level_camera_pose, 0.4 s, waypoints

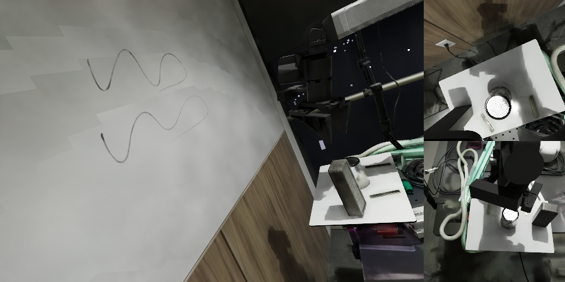R 258 212 530, -25 95 17, 83 12 54, 73. Camera 413, -8 16 98, 90 44 0
R564553383475595517583512554073

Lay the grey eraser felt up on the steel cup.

R556545368470595510573516566074
